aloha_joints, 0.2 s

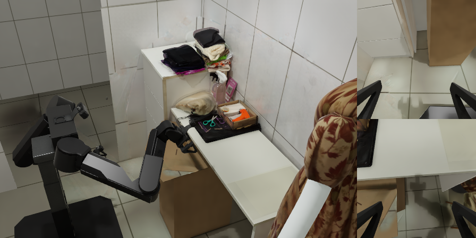R joints -71 37 60 -102 -43 -57 86, 672 -224 180, 70 -5 -71, -8 -100 0, 99. L joints -41 -7 4 110 -1 2 -11, 317 263 -204, 85 8 -52, 0 -99 -15, 100. Torso joints 153. Base. Camera 118 -1432 1239, 31 77 -56, 93 -37 0
[-0.717, -0.120, 0.062, 1.925, -0.010, 0.036, -0.198, 1.00, -1.238, 0.653, 1.043, -1.788, -0.755, -0.990, 1.495, 0.99, 0.153, 0.000, 0.000, 0.000]

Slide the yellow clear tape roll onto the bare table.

[-0.717, -0.120, 0.062, 1.925, -0.010, 0.036, -0.198, 1.00, -1.238, 0.652, 1.042, -1.789, -0.754, -0.990, 1.496, 0.99, 0.153, 0.008, 0.005, 0.003]
